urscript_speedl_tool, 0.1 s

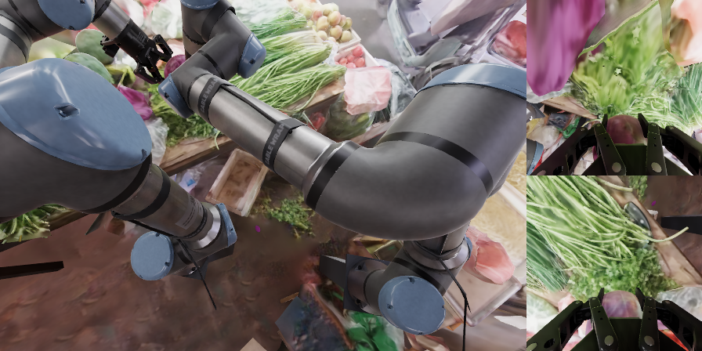R -236 556 468, -35 93 10, -31 -1 -95, 59. L -325 549 495, 39 91 -12, 31 -1 95, 58. Camera 766, -6 96 28, 100 6 0

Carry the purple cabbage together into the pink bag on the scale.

speedl(in_tool([0.038, 0.006, -0.021, 0.00, 0.00, 0.00]), a=5) # right
rq_move(86) # right
speedl(in_tool([-0.039, -0.005, 0.012, 0.00, 0.00, 0.00]), a=5) # left
rq_move(87) # left
